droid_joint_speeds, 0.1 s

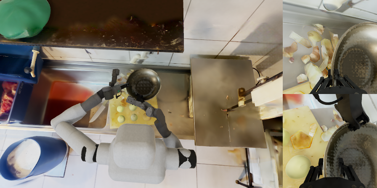R joints 2 8 -36 -122 -56 49 58, 383 48 397, 56 50 -66, 83 -36 43, 33. L joints -50 55 65 -109 -123 20 43, 491 113 392, 56 -39 -73, -4 -89 45, 6. Camera 44 -17 1550, 30 2 -95, 6 -100 0

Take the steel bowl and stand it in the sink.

[0.03, 0.00, 0.01, 0.00, -0.02, -0.01, -0.01, 0.37, 0.01, 0.01, 0.00, 0.01, 0.01, 0.00, -0.02, 1.00]
